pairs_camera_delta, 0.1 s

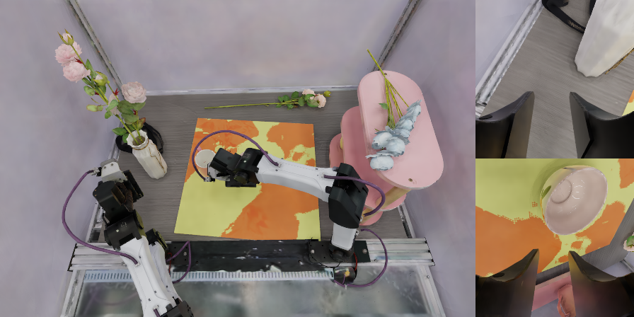R 44 52 909, -4 4 100, 1 -100 4, 35. L -370 90 861, -38 -49 78, 90 -38 19, 40. Camera 955, -3 -49 -87

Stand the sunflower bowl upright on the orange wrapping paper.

R: position x=+7 y=+0 z=-18 rotation rx=-1.4 ry=+1.2 rz=+1.0 grip=+1 | L: position x=+0 y=+0 z=+0 rotation rx=+0.0 ry=+0.0 rz=-0.1 grip=+1
